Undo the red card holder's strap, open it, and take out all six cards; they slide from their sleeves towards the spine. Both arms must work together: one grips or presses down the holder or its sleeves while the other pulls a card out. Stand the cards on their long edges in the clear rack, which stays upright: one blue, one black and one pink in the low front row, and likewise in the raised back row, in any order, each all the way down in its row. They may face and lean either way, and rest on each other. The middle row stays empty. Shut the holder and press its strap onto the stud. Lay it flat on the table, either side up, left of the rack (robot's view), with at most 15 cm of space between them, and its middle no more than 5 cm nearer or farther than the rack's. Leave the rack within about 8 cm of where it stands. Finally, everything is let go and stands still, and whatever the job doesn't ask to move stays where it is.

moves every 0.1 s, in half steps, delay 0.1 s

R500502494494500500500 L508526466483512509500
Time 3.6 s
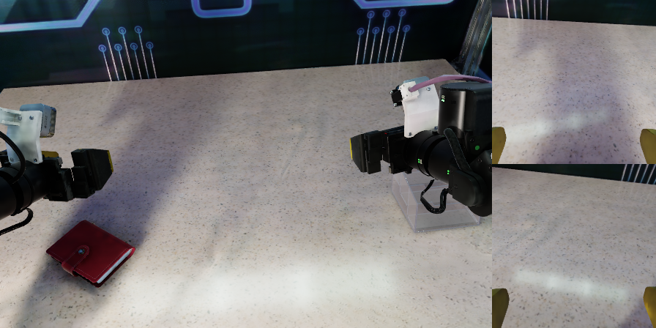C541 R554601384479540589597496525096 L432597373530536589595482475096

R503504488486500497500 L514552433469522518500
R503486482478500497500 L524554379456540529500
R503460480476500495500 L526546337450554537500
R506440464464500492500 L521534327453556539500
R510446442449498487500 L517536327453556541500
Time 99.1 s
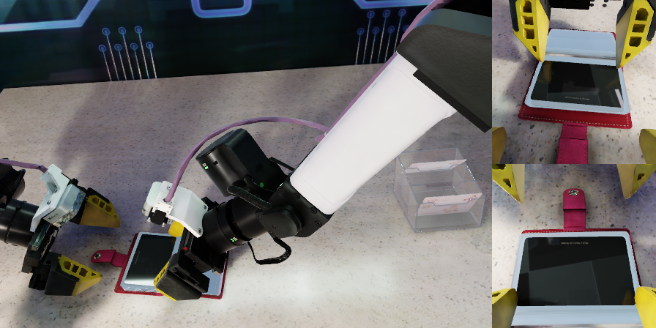C541 R468618338422562508510501599084 L448615340588548498500497400095

R510474497 L524496503504494498500
R508476497 L528490504506494496500
R506476498 L530484506508494497500
R506476498 L528480508510496497500
R506476498 L528480508512496495500
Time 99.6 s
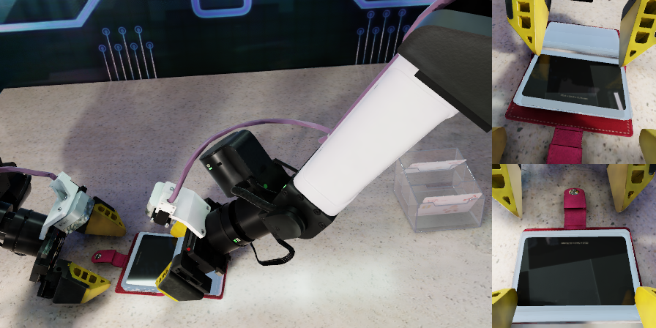C541 R468618338422562508510501599084 L451617339587549500503494400095

R504476498 L524480505510498495500
R502480498 L520480503510500495500
R500488498 L516478507510500495500
R498494498 L514478507510502495500
L514478505510502495500
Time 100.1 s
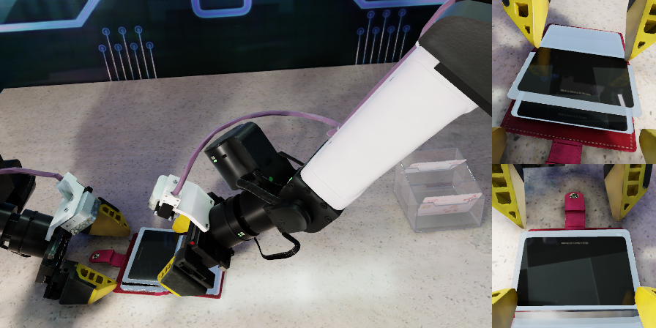C541 R469615337421561507510501600084 L452617339587549501505494400095

L514478505510502495500
L514478505510502495500
L512482503510502495500
L506490502506500496500
L502496500
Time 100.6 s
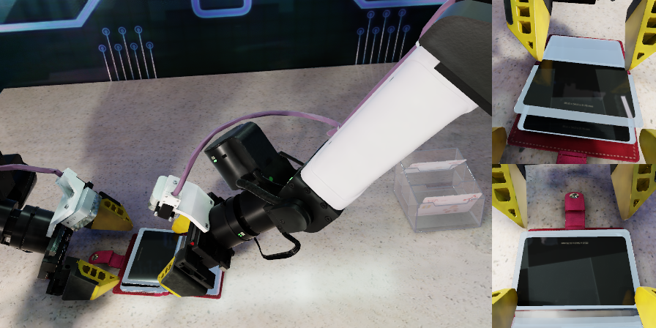C541 R469615337421561506509501600084 L454614339588547503504498400095

hold
hold
hold
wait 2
L500502498500498500500
hold
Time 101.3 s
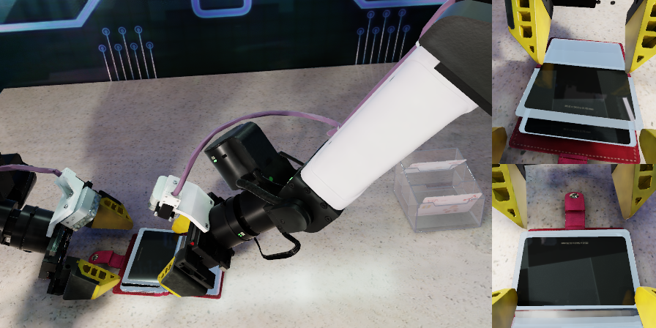C541 R469615337421561506509501600084 L454614339588547503504499400095

L502502498500496500500
L510500501
L518500501502496500500
L522500501
L522500501
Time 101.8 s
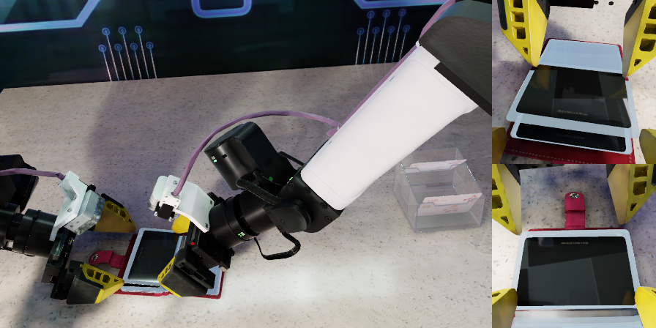C541 R469615337421561506509501600084 L455615338588547504505499400095

L513500509500498500500
L507500510
L505500514
L505500516
L507500514
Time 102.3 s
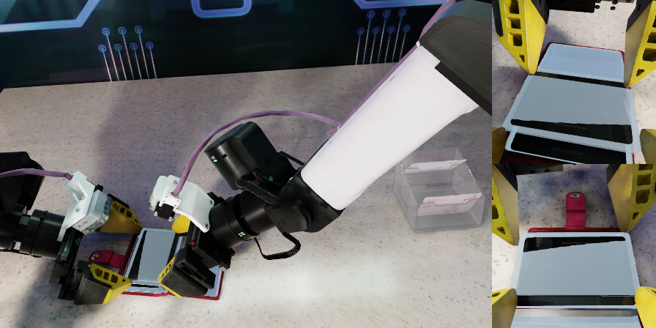C541 R469615337421561506509501600084 L458614338588547505507498400095

L511502511502502500500
L516502505502508500500
L520502499502514500500
R498498502 L520500495502522498500
R496496502 L520500493500526498500
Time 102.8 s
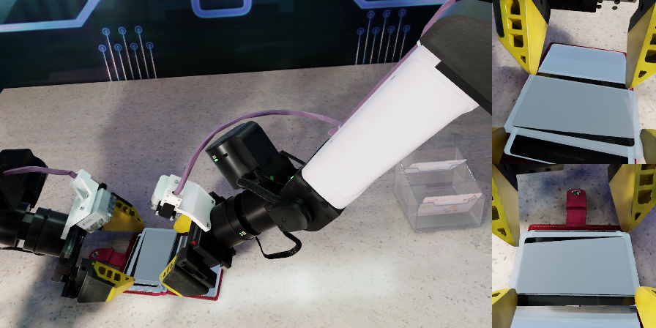C541 R470615338421561507510502599084 L458615339587549504505499400095

R494498498 L520500493500524496500
R492498496 L521500491500520494500
R492496494 L519500489498516494500
R492496494 L519500489498514492500
R492496494 L519500489497512492500
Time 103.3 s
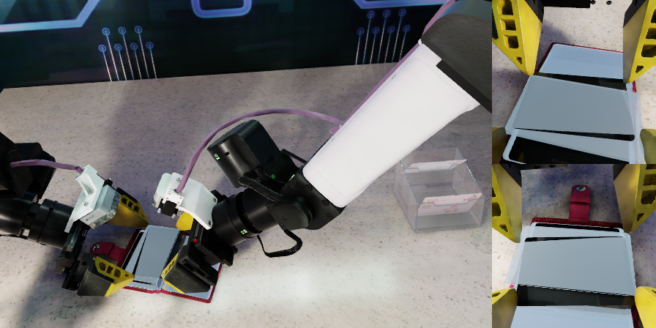C541 R470616339422562508511501599084 L459615340586550499499500400095

R492496494 L519500489497512492500
R492496494 L521498489497512492500
R492496494 L519498487497510492500
R492496494 L519498487497510492500
R492496494 L519498487497510492500
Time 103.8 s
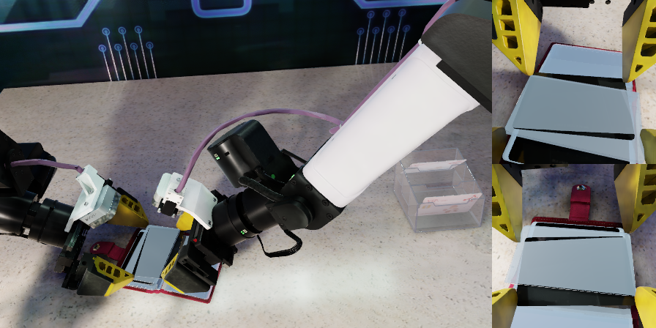C541 R470616339422562508511501599084 L459615340587550499498500400095

R492496494 L519498489497510492500
hold
R507504510 L487504509
R507506510 L485504511500494504500
R507506508 L487504509500494504500
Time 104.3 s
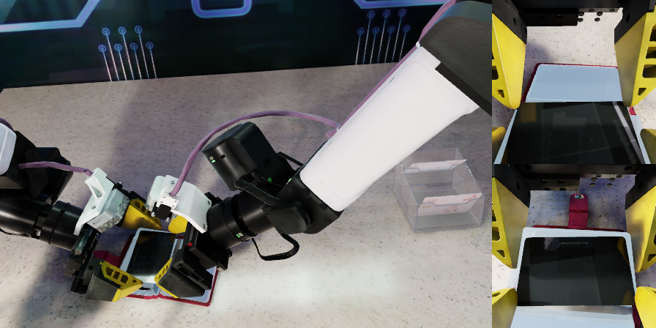C541 R468614337420559506508501600084 L463614337589545491491499400095

R508506506 L489504509500496504500
R508508504 L494506508
R506508504 L496506506
R506508500 L496506504
R504508500 L498506502
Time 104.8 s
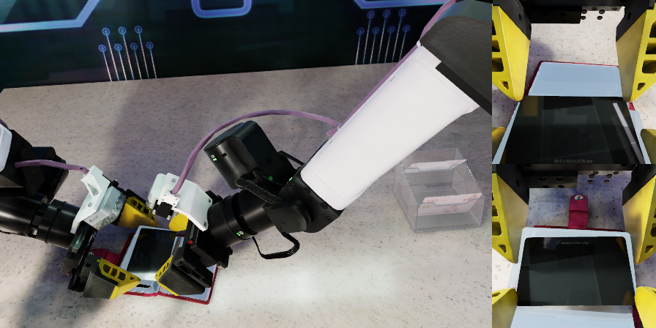C541 R468614337420559507509501600084 L462614338589545493492499400095

R504508500 L498506502
R504508500 L498506502500498504495
R504506500 L498504500500500502495
R504506498 L500504500502500502494
R502506498 L500502500502500502495
R502506498 L500502500502500502495
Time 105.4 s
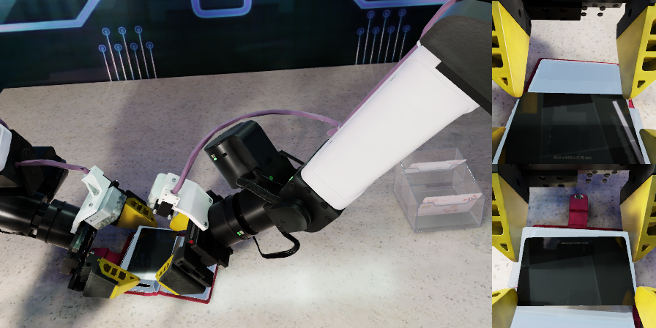C541 R468614338420559507509501600084 L462614338588546493493498400093

R502506498 L500502500502500500507
R502506498
R502506498
R502506498
R502506498
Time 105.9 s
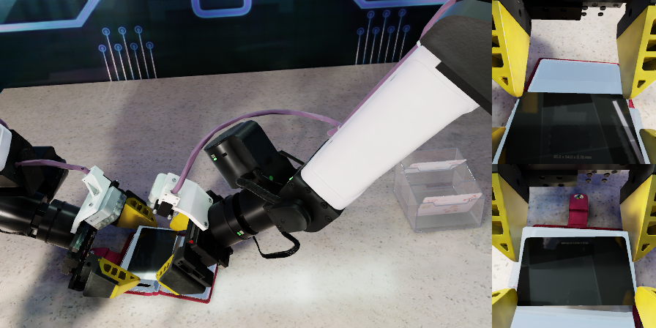C541 R469614338420559507509501600084 L462614338588546493493498400093

R502504498
R502504498
R502504498
R502504498
R502504498
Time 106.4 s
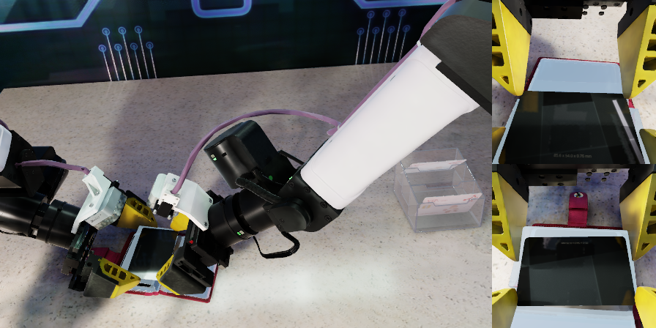C541 R469615338420560507509500600084 L462614338588546493493498400093

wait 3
R506502498
R510500497
R522500493
R537500492500498500500
R557500489
R573496488
R573492490
R567490492
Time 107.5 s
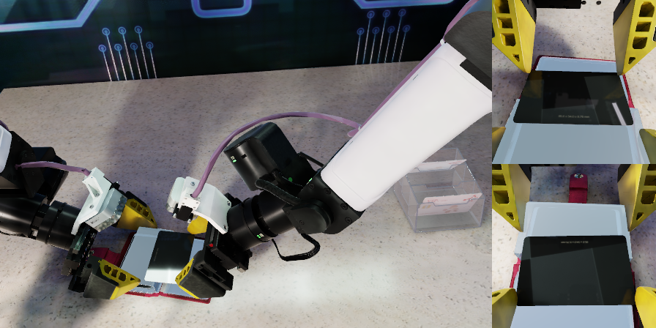C541 R476616337421561507509501600084 L462615338588547493493499400093

R544488495
R526484496502498506500
R508478497503496508500
R504478496505496508500
R502478498505498508500
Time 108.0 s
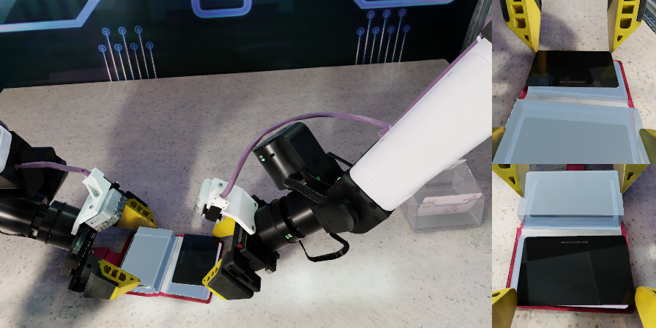C541 R484617336423563506511504599084 L462615338588547493493499400093

R502480498505498508500
R500480498505498508500
R500480500505498508500
R498480502505498508500
R496482506506498506500
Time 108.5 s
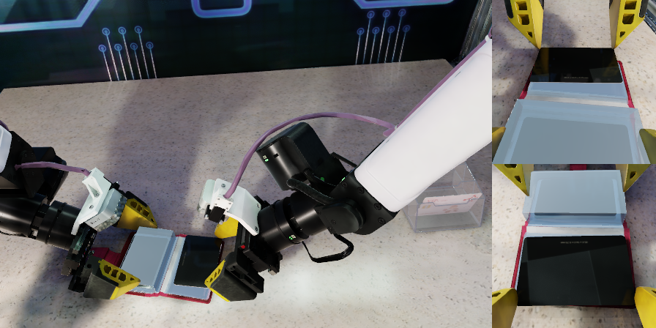C541 R485616336422563506510504599084 L462615338588547493493499400093

R494488504506498506500
R494492504506498504500
R496494504
R498496502
hold
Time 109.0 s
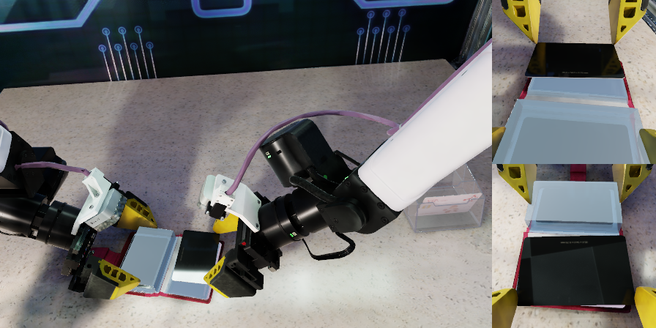C541 R484614336421560506509501600084 L462615338588547493493499400093

hold
hold
R500500500500502500507
hold
hold
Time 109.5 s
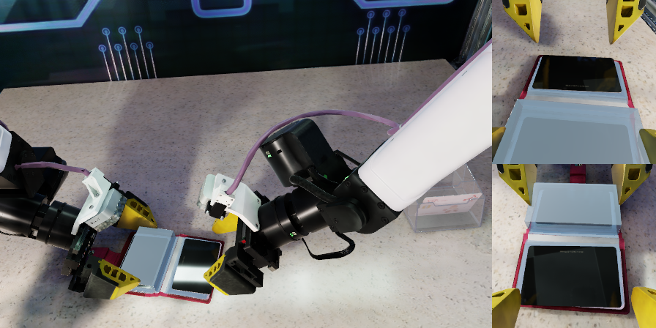C541 R484614336420560507509501600078 L462615338588547493493499400093

R500502500498502500514
hold
R500502500498500498494
R500502500498500498492
R500502500498500498492
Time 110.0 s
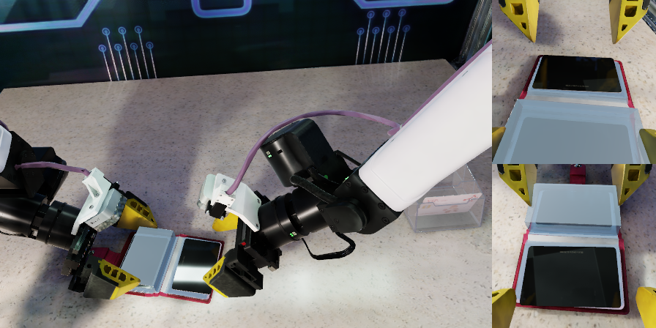C541 R484614336420560507509501600083 L462615338588547493493499400093

hold
hold
hold
hold
hold
hold
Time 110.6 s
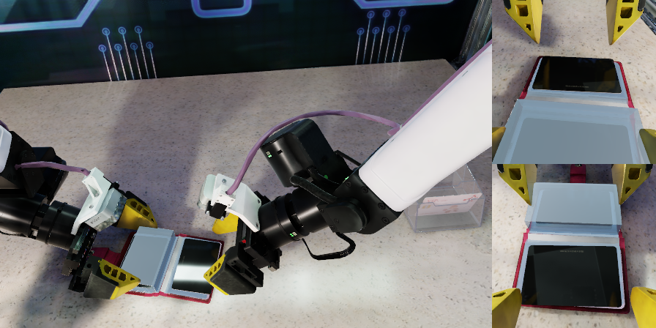C541 R484614336420560506509501600078 L462615338588547493493499400093

hold
R498498502
R496496504
R496496504
R498498504
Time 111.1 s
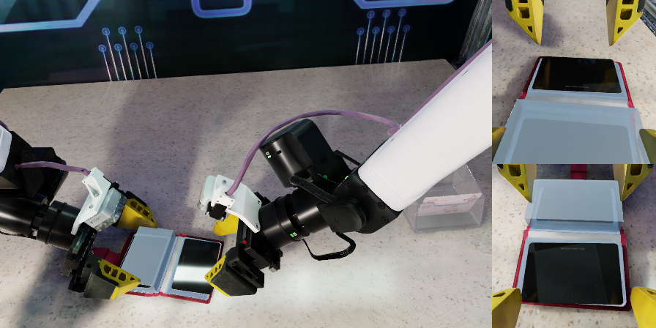C541 R484614336421561506509502600078 L462615338588546493493499400093

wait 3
R498506500500504498500
R498508500498506494500
R488510499499508490500
R480512499499508486500
R476512497499506488490
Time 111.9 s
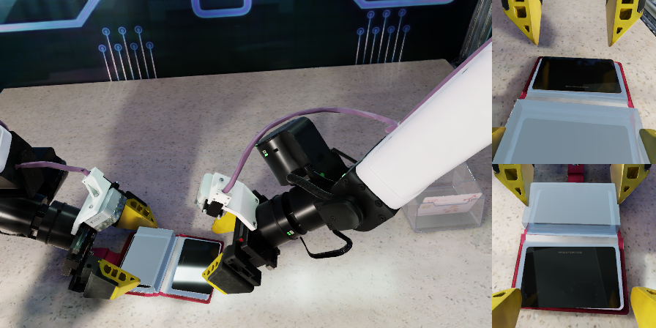C541 R482613336422562507510501600078 L462615338588546493493499400093

R480516497499506488490
R492526500499508488483
R496532500499506490488
R500542500497506490493
R502546502497506490500
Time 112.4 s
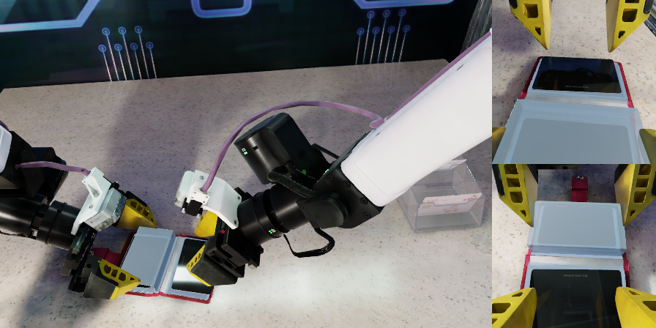C541 R479613335423563508510500599056 L462615338588546493493499400093

R504544500497506490500
R504540500497504492500
R506536500498504492500
R506536500498504492500
R506532500498504492500
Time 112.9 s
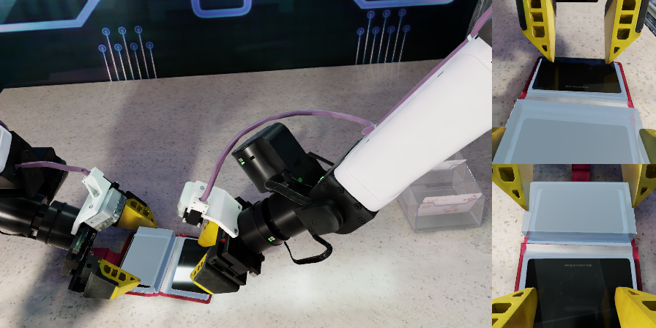C541 R480617335425566507511502599056 L462615338588546493493499400093

R506532500498504492500
R508530500500504494500
R510528499500504494500
R516528499500502494500
R522528497
R528528496500502494500
R533530492
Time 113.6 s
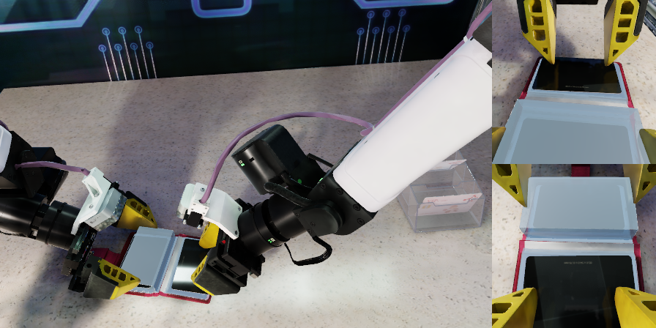C541 R480618335426567507511502599056 L462615338588546493493499400093

R532526494
R530522496
R528520494
R527516492498502494500
R523506491498502496500
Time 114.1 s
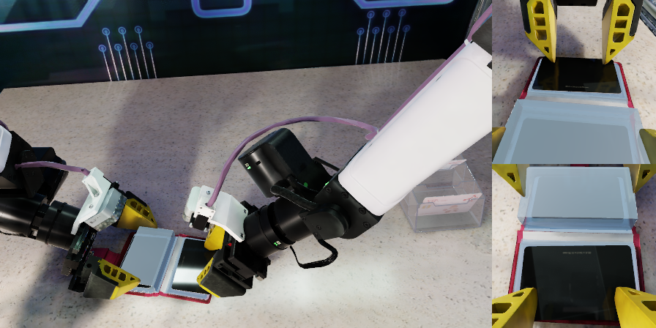C541 R482618335425566508512501599056 L462615338588546493493499400093

R521498491498500498500
R525488492498500498509
R531484490500498500509
R541486487498498500536
R551492483498496498531
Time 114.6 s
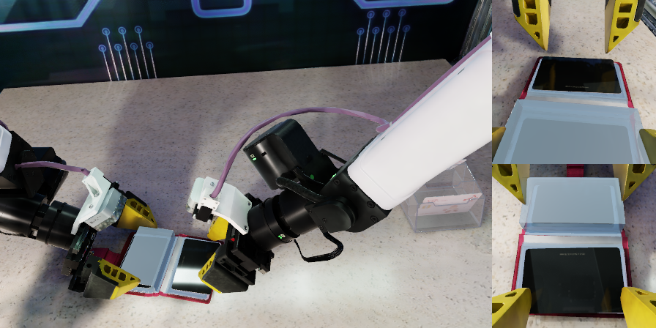C541 R484614336424565510513500599079 L462615338588546493493499400093

R547502483496498496516
R537508482
R525512482496496496500
R521516481496496496500
R519516483
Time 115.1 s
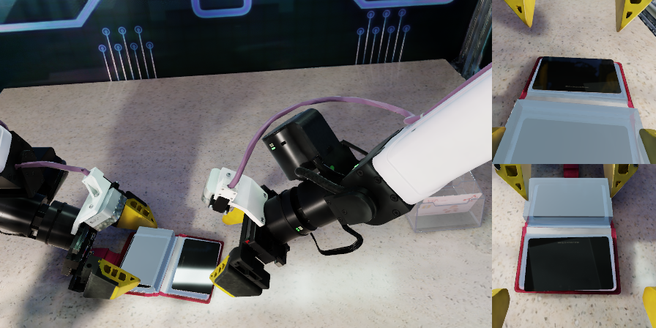C541 R488612336424565510513500599095 L462615338588546493493499400093

R517514483
R517514485
R517514485
R513510487
R506504492
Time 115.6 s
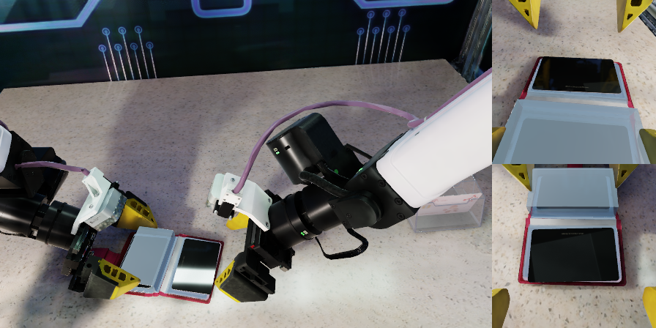C541 R490613334425566509513501599095 L462615338588546493493499400093

R502500496
hold
hold
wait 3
R498508502498502494500
R494512502497504490500
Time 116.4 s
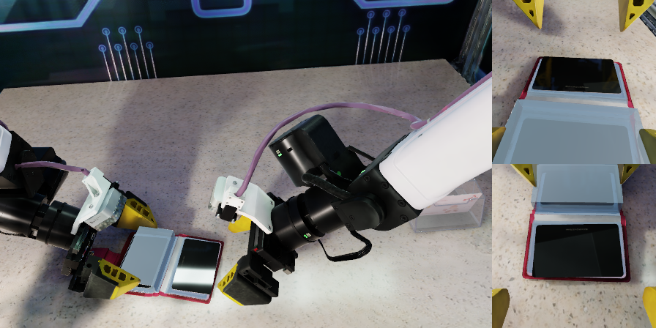C541 R490613334425566508512501599095 L462615338588546493493499400093

R476514505497504484500
R455512513499504480500
R439510520501504484500
R443520520501506484500
R463530516499508486494
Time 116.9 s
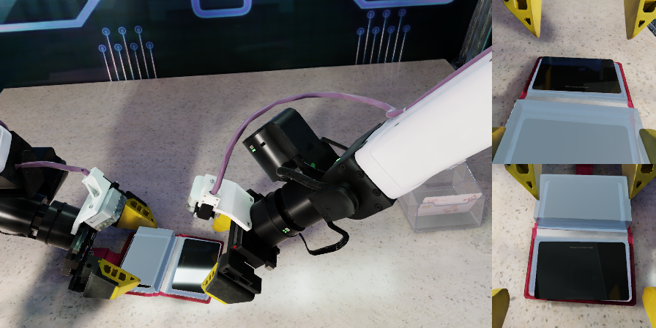C541 R483613334429570506509501600095 L462615338588546493493499400093

R471530514499506490494
R481526515500506492500
R485520515500506494500
R485514513502508494500
R485512513502506496500
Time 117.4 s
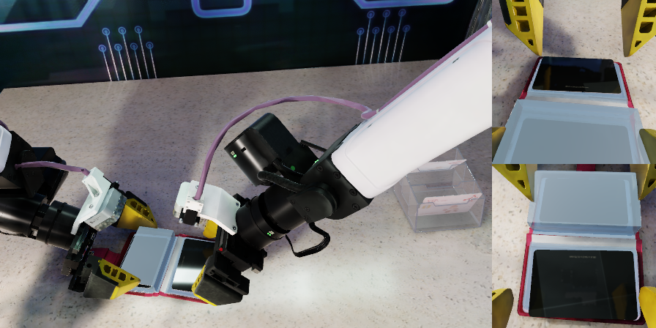C541 R481615334431572505509502600089 L462615338588546493493499400093

R485512513502506496500
R485512515502506496500
R487510511502506496500
R492504507
R496500506
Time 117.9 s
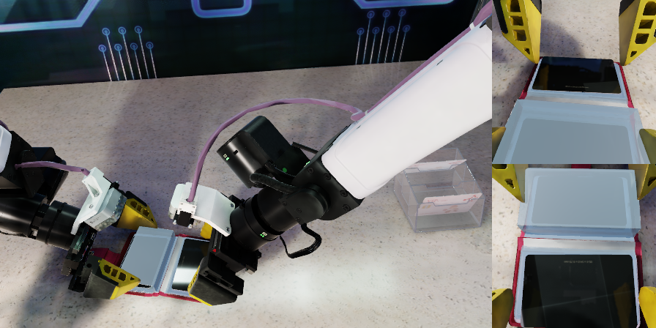C541 R480617335432573507511501599089 L462615338588546493493499400093

R498498504
hold
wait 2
R498502500
hold
R498504500
